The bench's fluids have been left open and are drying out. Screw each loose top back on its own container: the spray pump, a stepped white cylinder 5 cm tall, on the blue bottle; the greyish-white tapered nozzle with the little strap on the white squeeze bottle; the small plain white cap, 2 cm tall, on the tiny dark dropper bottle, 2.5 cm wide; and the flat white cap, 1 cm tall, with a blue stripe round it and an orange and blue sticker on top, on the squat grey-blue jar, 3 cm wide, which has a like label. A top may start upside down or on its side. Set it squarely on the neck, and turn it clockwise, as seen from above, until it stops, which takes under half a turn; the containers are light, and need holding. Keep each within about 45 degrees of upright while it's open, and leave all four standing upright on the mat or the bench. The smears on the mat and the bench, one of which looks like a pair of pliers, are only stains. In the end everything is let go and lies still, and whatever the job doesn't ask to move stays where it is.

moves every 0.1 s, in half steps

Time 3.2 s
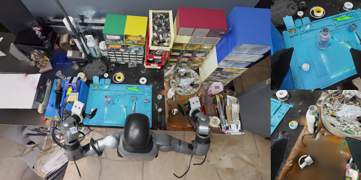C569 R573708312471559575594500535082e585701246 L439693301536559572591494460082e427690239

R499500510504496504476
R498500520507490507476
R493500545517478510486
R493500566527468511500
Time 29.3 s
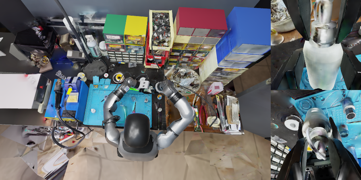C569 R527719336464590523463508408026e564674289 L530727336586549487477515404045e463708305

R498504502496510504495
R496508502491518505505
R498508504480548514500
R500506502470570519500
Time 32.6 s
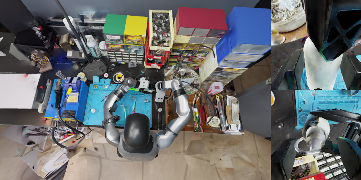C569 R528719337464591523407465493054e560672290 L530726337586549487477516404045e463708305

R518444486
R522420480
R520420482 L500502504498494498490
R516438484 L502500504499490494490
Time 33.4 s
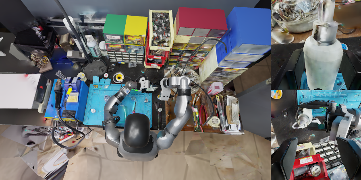C569 R532701335464590523407464494054e556667289 L536728341594534505500513401045e464715303

R496498498 L574484557485448456490
L573490563481446458490
L561500563482450466490
R504502498 L550510556485458472490
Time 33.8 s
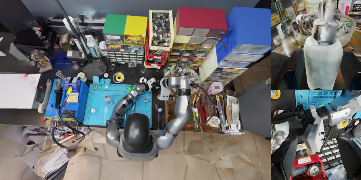C569 R531701334463590523407464493054e557668289 L550728350594514530530498405045e476720301

R504502498 L530518540492474485490
L513518528499486494490
Re508510503 L507508513506498499490
Re510512503 L504506504
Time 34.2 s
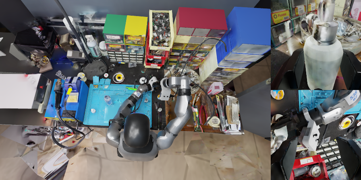C569 R533701334465591523406466494054e557668289 L553730355592510538539493408045e483720300

R494498499 L502504500504500502528
R494496499 L505504494502502502528
L505504494502502502521
L505502494
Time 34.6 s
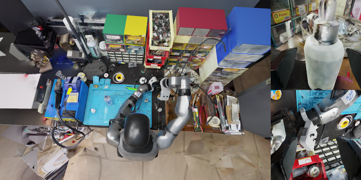C569 R532701334464590523407464493054e558669289 L552731356592510539539493408071e484720300

L505500494
L505500494
L507500495
L504500496
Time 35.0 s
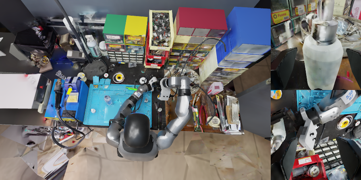C569 R532701334464591523407465493054e558669289 L553731355592510538539494408071e484720300

hold
L502496498
L502496498
L502496498
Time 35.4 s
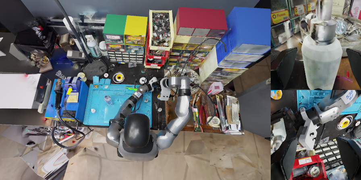C569 R532701334464591523407465493054e558669289 L553731355592510538538495408071e484720300

hold
hold
hold
hold
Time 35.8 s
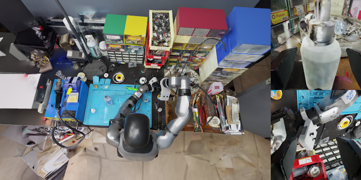C569 R532701334464591523407465493054e559669289 L553731355592510538538495408071e484720300

hold
R501502494498504502500 L498500500
R503504490494510501500 L496500500
R511516473484526496500 L490498497
R517526460477540493500 L484502496
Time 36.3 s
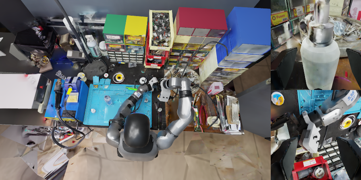C569 R533702331466591522407464503054e561667286 L552730355592510538538495408071e482721300

R533562435464548482500 L481500492
R545594419455548473500 L481496488
R548622413458534465500e542518468 L477494487
R548634415466520460500e540532482 L475492487
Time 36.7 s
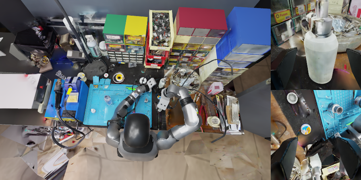C569 R541717318483598505408482534054e568666278 L548730353592511538538497408071e477724300

R530622431480508466500 L477492487
R512602447491504471500 L479492490
R502572466498504482500 L485492492
R503554476497506490500 L486494496
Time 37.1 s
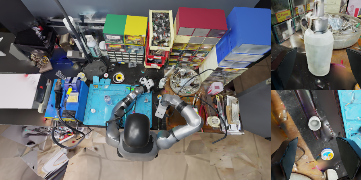C569 R543733308497600498408498539054e571670277 L546729351592511537537497407071e472725299

R499526488e506512505 L492496499
R501514494e506512503 L494498501
L496498504
R498498504 L494500503
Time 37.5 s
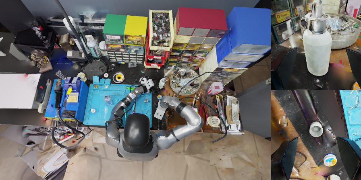C569 R543736307498600497409499541054e572672278 L545729350592511537537497407071e472725299

L493500505
L496500504
hold
hold
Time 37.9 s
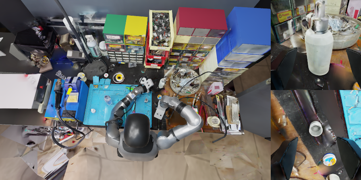C569 R543736307498600498408499540054e572672278 L545729351592510537538496408071e471726299

hold
R500506500
R502512500
R502522500
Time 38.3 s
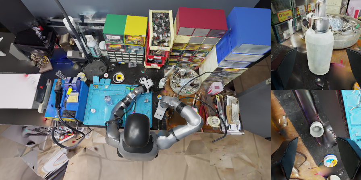C569 R543737307498600498408499540054e572672278 L545729351592510538538495408071e471726299

R500528500
R500532500
R502534500
R502532500
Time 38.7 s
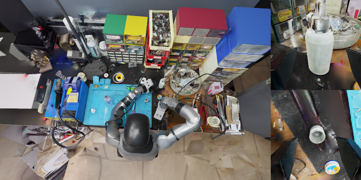C569 R543742307498600498408499540054e571674280 L545729351592510538538495408071e471726299

R502528500
R500520500500498498484
R500514500500498498484
R500508498500498500460e504508502
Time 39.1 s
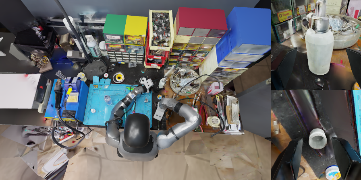C569 R543746308499600498408500540034e571675282 L545729351592510538538495408071e471726299

R500506498500500500468e506508501
R498500500500498500481
R498498502502500500486
R500498500500500500486
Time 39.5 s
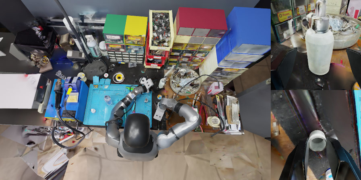C569 R543746307499600498408500539022e571675282 L545729351592510538538495408071e471726299

R500500500500500500486
R498482500 L494484495504500500479
R498464500 L491468491508502501479
R476422499496514520490 L467444468530508505487
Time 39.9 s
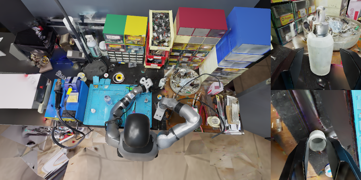C569 R543742308499600498408500539022e572674280 L543726350592509538538499407051e468726299

R456392497490528537490 L450432446549512510500
R432384496479546560490 L423426419573516514500
R418394493472552571490 L417426400583518515500
R410410494461558578490 L404430389591516512500
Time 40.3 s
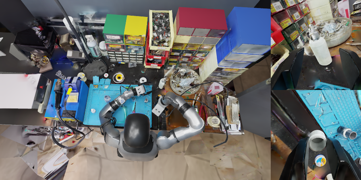C569 R533725307466594492425479563022e574673275 L528716338594504534530537412050e450725293

R408418496457558578490e511516493 L402428384596516509500
R410430496449554577490e509518505 L401438382598514507500
R410432498445550576490 L402440384602514507500
R410438498441542576490 L408452389600510505500
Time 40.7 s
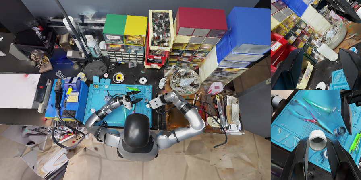C569 R518714306426566485461478589022e576676275 L509709320596493527522578442050e433723277

R412446496435536573490 L413460396598506503500
R424460495438526565490 L431478414586504502500
R436466497445520556490 L448490430578502503500
R456476499461512542490 L470506460554500504500e510538465
